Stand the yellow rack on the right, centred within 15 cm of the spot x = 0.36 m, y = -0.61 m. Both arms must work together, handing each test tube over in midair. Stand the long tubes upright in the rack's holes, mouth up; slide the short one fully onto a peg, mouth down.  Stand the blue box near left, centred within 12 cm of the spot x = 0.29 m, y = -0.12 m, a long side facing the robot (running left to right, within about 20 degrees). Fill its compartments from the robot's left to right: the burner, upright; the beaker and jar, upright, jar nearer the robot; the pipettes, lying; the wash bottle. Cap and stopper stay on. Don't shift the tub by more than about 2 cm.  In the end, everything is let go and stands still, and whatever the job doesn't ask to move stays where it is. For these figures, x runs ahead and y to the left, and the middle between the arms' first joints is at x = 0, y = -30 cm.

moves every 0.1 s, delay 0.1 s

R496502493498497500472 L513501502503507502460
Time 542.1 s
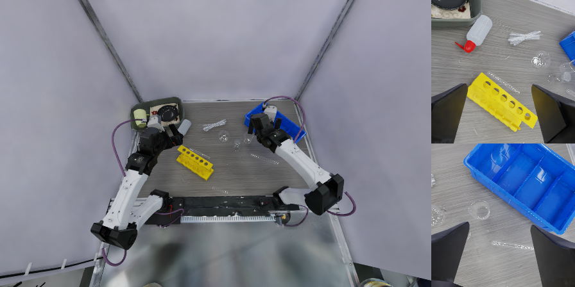C560 R556683374522554581597495477086 L444676358514546588594466502087

R492503485497493499472 L527502505506514504460
R487502476496489499479 L540507505507520506463
R483499469497486500500 L546506506508523506490
R485496472498488501500 L539502507508519504494
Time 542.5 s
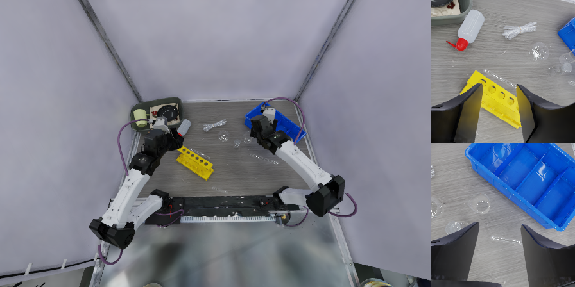C560 R554685370518556581598493482059 L451680358522547585595470492043

R486496472498488501500 L540502507508520504500
R486499472497488500500 L542503507509521504500
R487501475497489499500 L539502506508519503500
R485500472497488499500 L541504505508521504500
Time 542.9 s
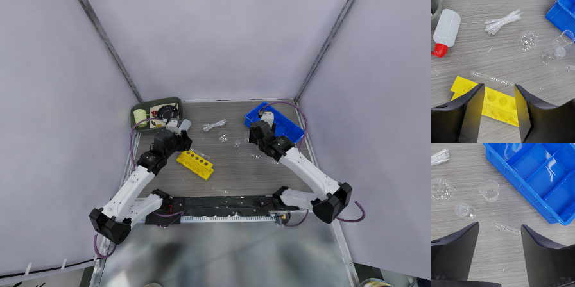C560 R550683362508558581600495494059 L462684358536547581593476473040

R485499471497488500500 L543504505508522504500
R487500474497489500500 L539501504508520503500
R487499473497489500500 L543505503508521503500
R487500472497488500500 L544506503508522503500
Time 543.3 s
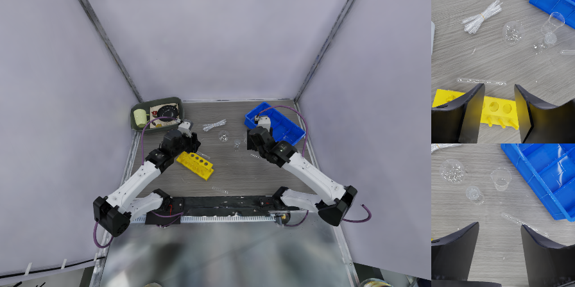C560 R545682354498559580600494507059 L472689358547548574588481456040

R487500475498489500500 L540503503508520502500
R486499473498489501500 L542505502507522503500
R486499472497489501500 L544505501508523503500
R488500476497491501500 L540502501507520502500
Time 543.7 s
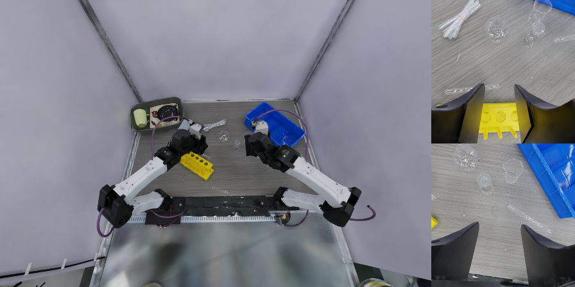C560 R541682347488561579598494519059 L483694358557550565579486441040

R487499474497490502500 L544503501507522502500
R486497473498490502500 L546500502508523501500
R486495476498491503500 L542493504509521499500
R485494474498490503500 L546492504509522499500
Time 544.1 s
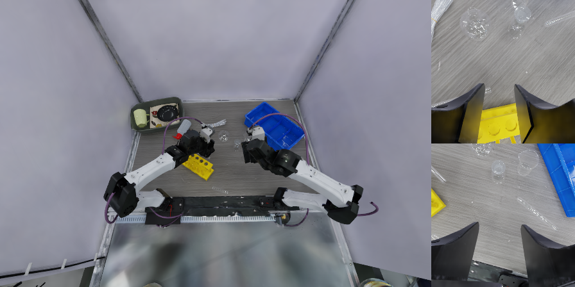C560 R536683338479563575595494531059 L492703356565555553568491427040

R485493474498490503500 L548490504510523499500
R486492477498491504500 L545487505510521498500
R484489475499490505500 L547493503509523499500
R483486475499490505500 L547496502508524500500
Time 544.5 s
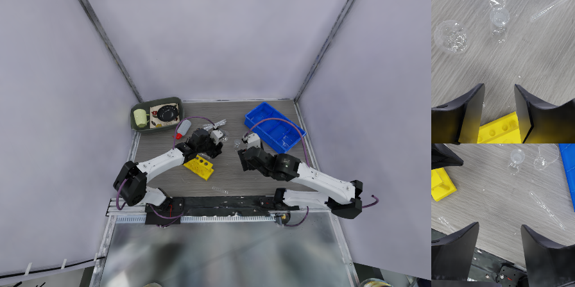C560 R532684331471566570590495543059 L502708356571558541554495416040

R484485477499491505500 L543493503508521499500
R486485481500493505500 L546496501507523500500
R489486486500495505500 L546499499506524500500
R490488489500496504500 L542496500506522499500
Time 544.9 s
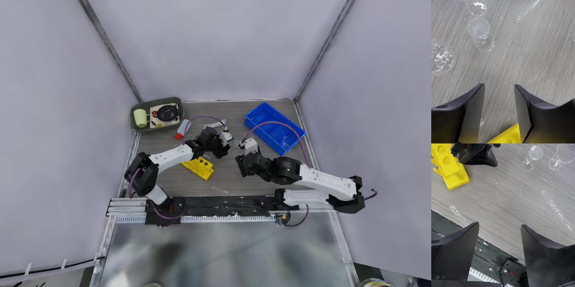C560 R528683323463566565585497553059 L513712357574560529538499407040

R493487494500498504500 L542503497504523501500
R495487499500501505500 L541507494503525503500
R496488500501501505500 L537503494503522503500
R497489500501501504500 L539506493503524503500
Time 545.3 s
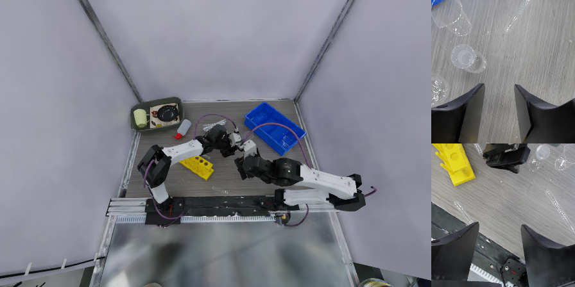C560 R526682321460566563583497555059 L524715358577562517520502402040

R496489500501501504500 L538510490502525505500
R496489500501501504500 L533506492501521503500
R497490501501501503500 L536510490501523504500
R498493501 L535514486499525506500
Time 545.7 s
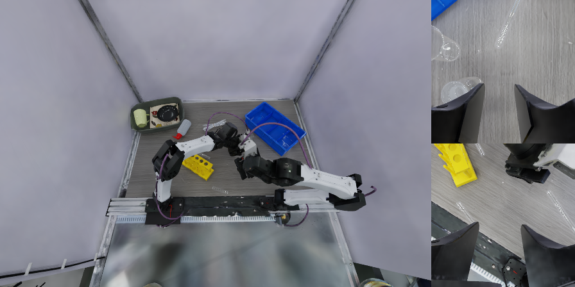C560 R526681321459566563583499555059 L534720357575566504501505400040

R500496502 L530508489500522504500
R501499501 L532510489499522504500
R502499502 L526511486498521505500
R501499502 L530507490498520503500
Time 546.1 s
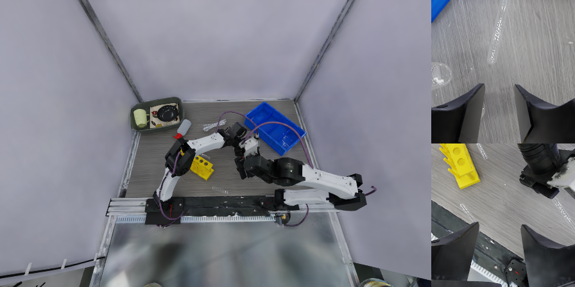C560 R525680321458565563583501555059 L543725357571570492483506402040

R501500502 L528504490499517501500
L520503488498514501500
L517499490499511500500
L516495492499509498500
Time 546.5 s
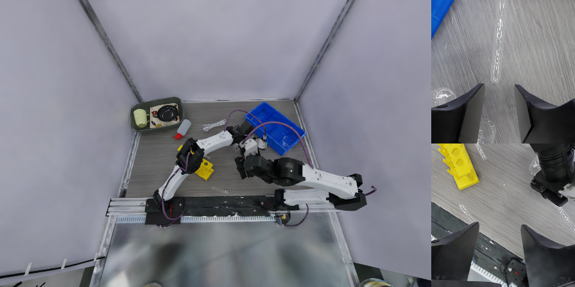C560 R526679321458564564584500555059 L551728358567573485471507405040

L515495493499508497500
L514496492498507498500
L514496492498507497500
L514496492498506498500
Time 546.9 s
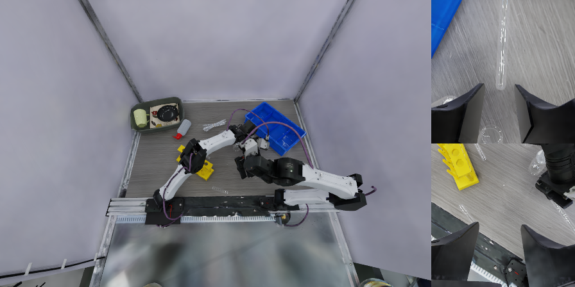C560 R526679321458564564584500554059 L554728359567573484467509406040

L513496491498506498500
L511495491498506498500
L508496490498505498500
L505496490497505498500
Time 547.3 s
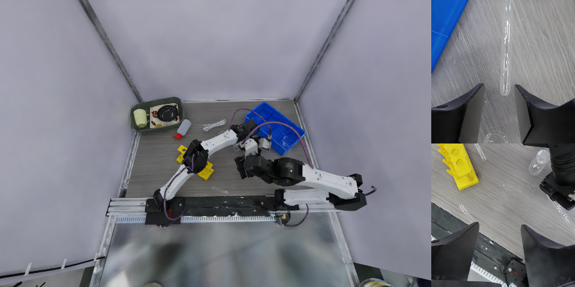C560 R526679321458564564584500554059 L557728359567572483466509407040

L505496490497505498500
L505496490497504498500
L506495491497504498500
L505496492498504498500
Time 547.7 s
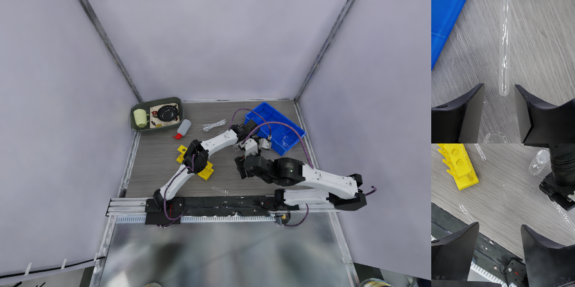C560 R526679321458564564584500554059 L557728359567572481465509407040

L504497494499503498500
L501499496
hold
hold
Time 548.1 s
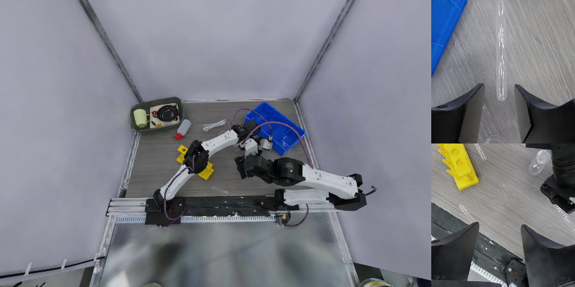C560 R526679321458564564584500554059 L558727357567571478462508408040

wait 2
L505511500
L510518499501500499500
L513524499
L514526499501500498500
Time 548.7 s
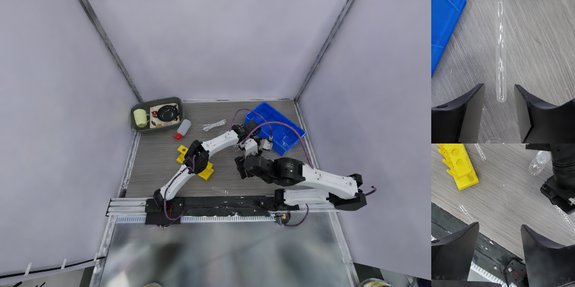C560 R526679321458564564584500554059 L559728356568570478461509408040

L510526499
L506521501501499500500
L505516503
L505513503
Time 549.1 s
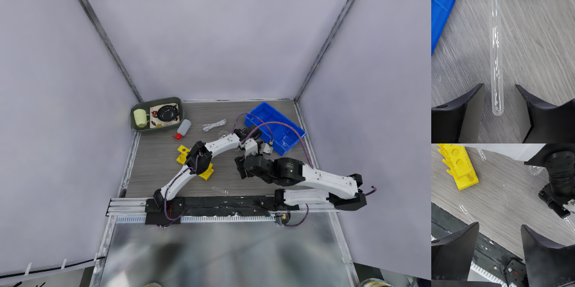C560 R526679321458564564584500554059 L561735355567570477460508409040

L504513503500498500500
L503515502
L502516502
L502514501
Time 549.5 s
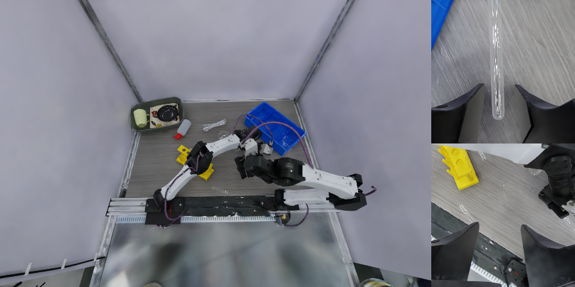C560 R526679321458564564584500554059 L562737355567570477460509409040

L502511501
L503508502
L503507502
L502507502
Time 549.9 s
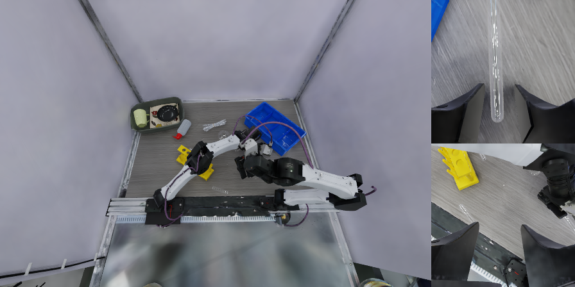C560 R526679321458564564584500554059 L561738355567570477460509409040

L502507502
L502506502
L501505501
L500503501
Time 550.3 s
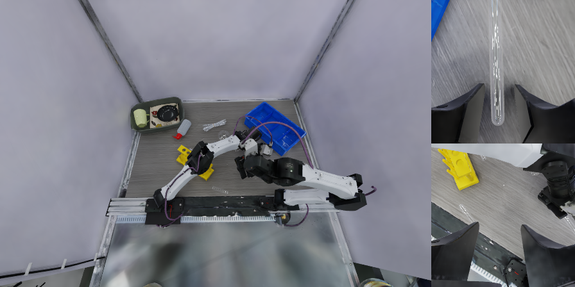C560 R526679321458564564584500554059 L562739355568570477461508409040

L499501501
L499501502
L499501501
L498501501
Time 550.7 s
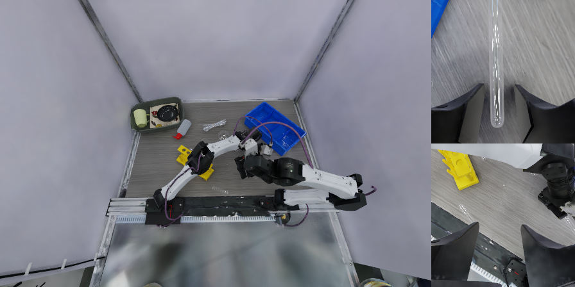C560 R526679321458564564584500554059 L562740355568570477461508408040

L498501501
L498501501
L498501501
L498501501501500501461
L498501501501500501461
L498500501501500501474
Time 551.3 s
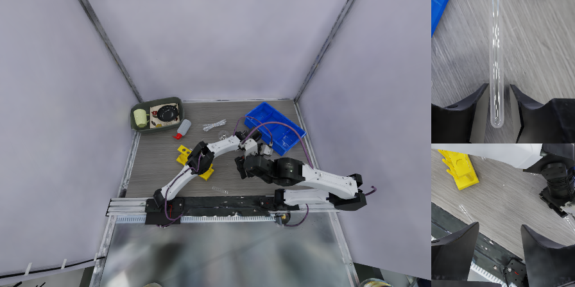C560 R526679321458564564584500554059 L563740355568570478462508408022

L498500501500500501483
L498500500500501501483
L498500500500501501483
L493486502499498501490
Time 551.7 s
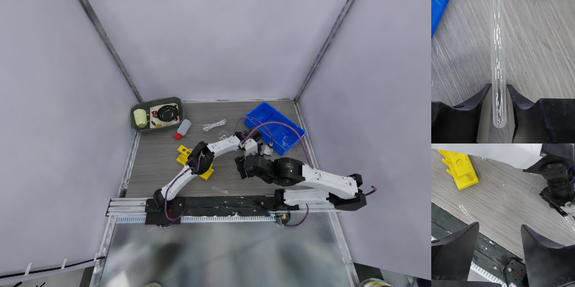C560 R526679321458564564584500554059 L563740355568570478462508408018

L487473504498495502490
L482462506498493502490
L470457504496491503490
L462453505495488502490
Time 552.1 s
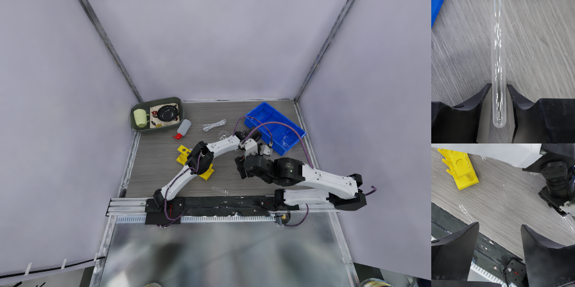C560 R526679321458564564584500554059 L560739355566572479463506407018

L457450507495486500490
L471452508497488497490
L474451509498488495490
L475454508499489495490
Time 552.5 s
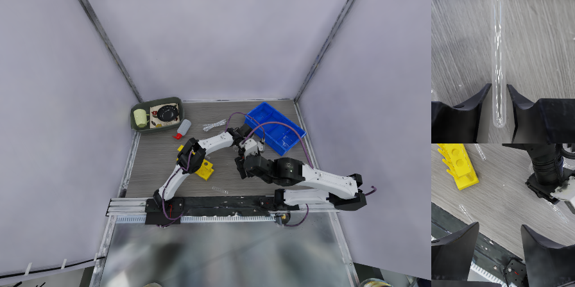C560 R526679321458564564584500554059 L546733356562576482473499404018

L467457506497487496490
L477458508499490495490
R493500501499498501500 L477454511500489494490
R485500503499495502500 L475454510500489494490
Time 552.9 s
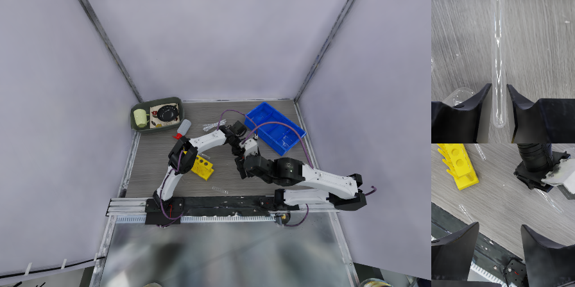C560 R526679321458564564584500555059 L536728357562577486483496402018

R478501504499493502500 L466457506499488495490
R481501503499494502500 L474461506499490494490
R478505505498493501500 L474459509500491494490
R476507507498493500500 L473459509501491493490
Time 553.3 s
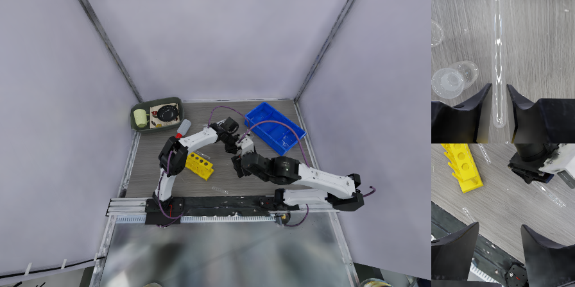C560 R521680323456564563582500558059 L526721359563577492492496400018

R472509510497493499500 L466460507500490494490
R477505506498494500500 L472465505500492494490
R475505506497493500500 L474460509503493492490
R474502507498493501500 L475460510504494491490
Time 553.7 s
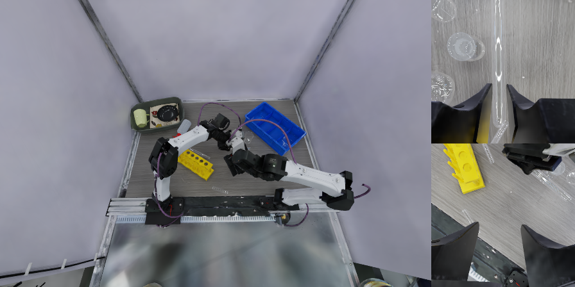C560 R515685326456568559579498561059 L516716361564577497501496400018

R470503510497493501500 L468460511505494490490
R475499508498494502500 L477463509504496490490
R473495508498494504500 L477462511507498488490
R470491509499493505500 L478462510509501486490
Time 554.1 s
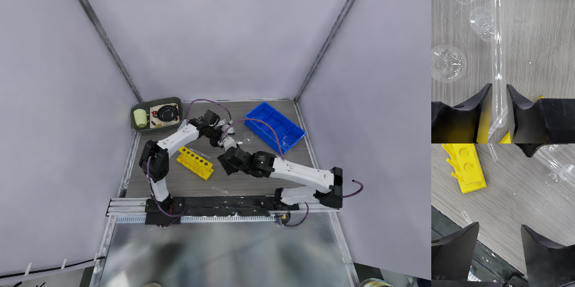C560 R510691328458572555576496564059 L506710365566575506510499400018

R466492511499493504500 L473463511510502484490
R471492509499494504500 L482463512510502485490
R471493508499494504500 L484459515511502484490
R471492509498494504500 L484458515511503484490
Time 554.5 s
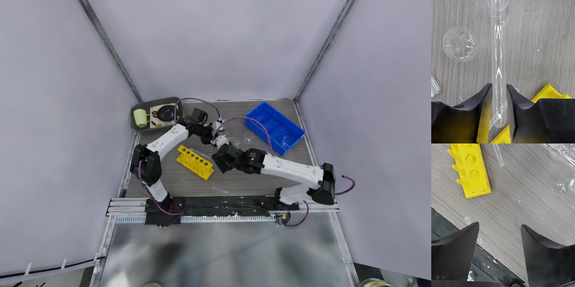C560 R503693331457574552574496568059 L495706368569572512514503401018

R466492512498493504500 L477459515510503483490
R472492510499494504500 L482463512508502485490
R472494509498494503500 L481462511507502486490
R472493509498493503500 L482462508506502486490
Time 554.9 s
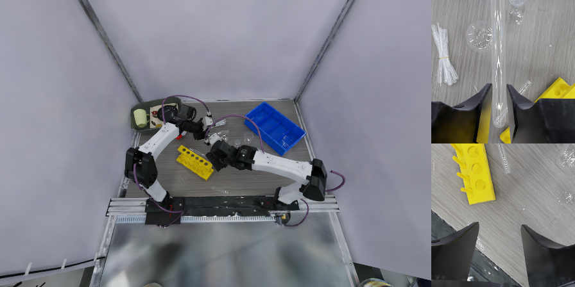C560 R497696334456576548571496571059 L486700374573565518518507402018

R466494512498493503500 L476460509506501486490
R473494509498494503500 L480462507505501487490
R473495508498494503500 L480458507505501487490
R472494509498494503500 L481455506505502487490
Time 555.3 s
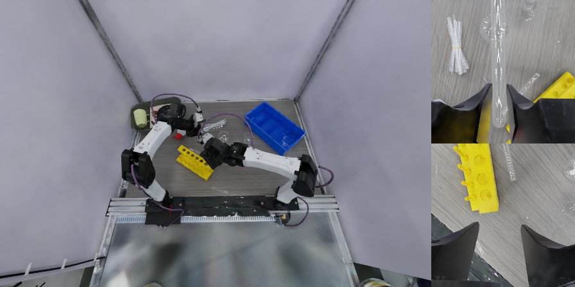C560 R490699337456578544567496574059 L476697378576561522523507403018

R467494512498493503500 L475451510505500487490
R473494509498494503500 L480455509505501488490
R474496509498494503500 L480458507504500488490
R473495509498494503500 L480461505502501488490
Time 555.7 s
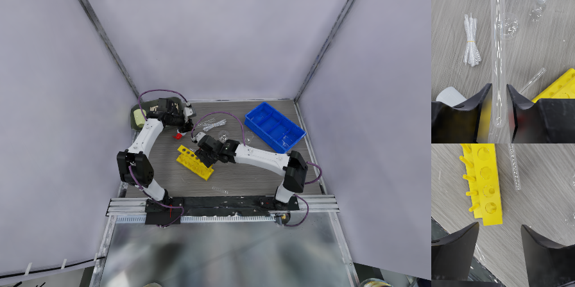C560 R484702340456580541564496577059 L467690382578557527528507404018

R468495512497493502500 L474461508501500488490
R474495509498494502500 L480466508501500489490
R476497508497494501500 L480469507500500489490
R477498508497494501500 L480470505498500489490
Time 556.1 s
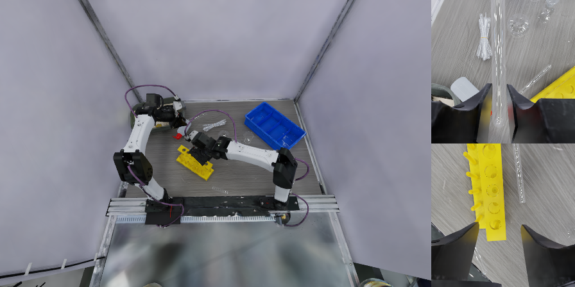C560 R476704343455581537561497580059 L457684385579553532533506406018

R472496511497494502500 L476466508498499488490
R478497508497495501500 L479468507500499489490
R485498504497496500500 L484472504500500490490
R490495502497497501500 L491474502501501491490
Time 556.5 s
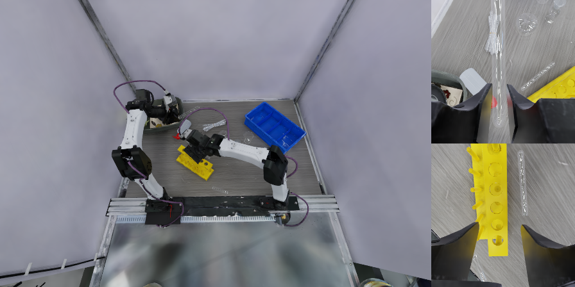C560 R469706347453581535558498582059 L447679389579551535539502408018

R491491502498498502500 L492473505502501491490
R492491501498498502500 L492474505502501491490
R493492501498498501500 L493476505502501491490
R494493501498498501500 L496477504503501491490
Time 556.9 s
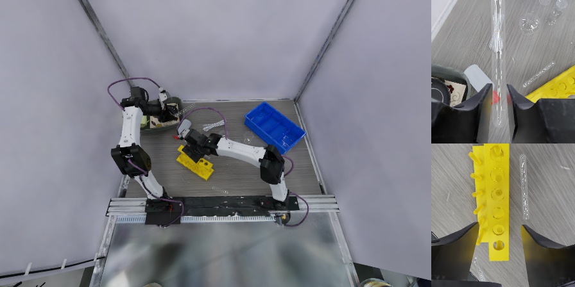C560 R467706347453581534557498582059 L443677391579550536541501409018

R494493501498498501500 L498479502503502492490
R495493500498498501500 L499478502503502492490
R495492500498498501500 L498477503504502492490
R495492501498498502500 L498478504503501492490
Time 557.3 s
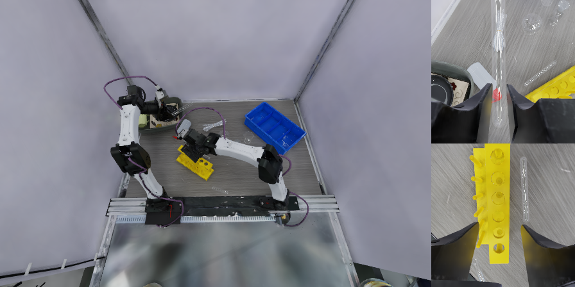C560 R466707348453582534556498583059 L440675392579550536542500409018

R496492500498499502500 L500480502503501492490
R497493500498499502500 L503480501503502492490
R497492500 L505481500504502492490
R497492500 L505481500504503492490
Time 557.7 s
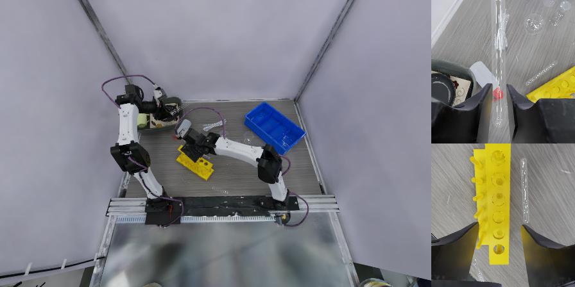C560 R465707348453582534556498583059 L439674393579549537543499410018

R497492500 L505482500504502493490
R497492500 L505482500504502493490
R497493499 L505484500504502494490
R499495499 L505486500503502495490
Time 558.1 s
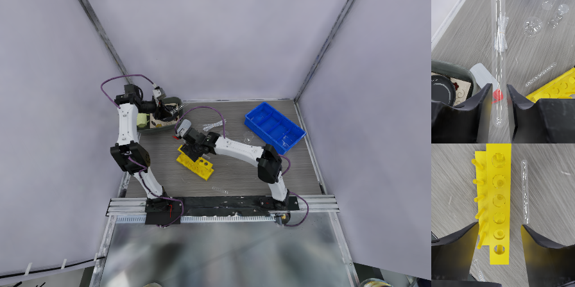C560 R465706349452581533556499583059 L439673393580547537542500409018

R500499498 L504491500502502496490
R501501498 L503495500
hold
L500503499
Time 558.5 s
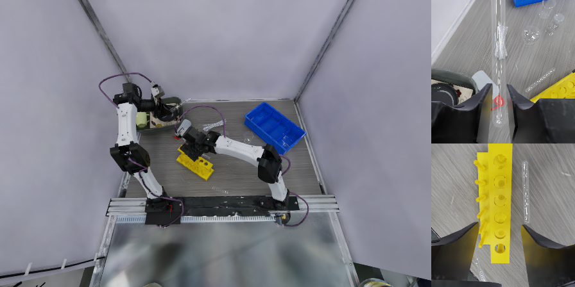C560 R465705348451581532555500583059 L440669393583542537541501409018

L499504500
L499503500
L499502500
hold
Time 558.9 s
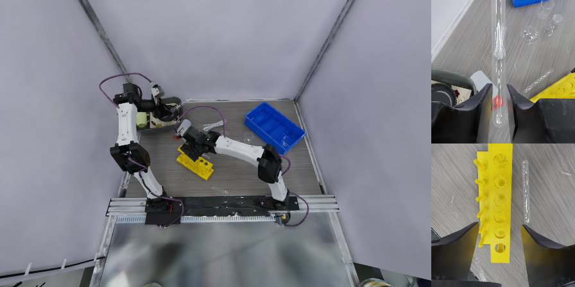C560 R465705348452581532555500583059 L440670393583542537541500409018

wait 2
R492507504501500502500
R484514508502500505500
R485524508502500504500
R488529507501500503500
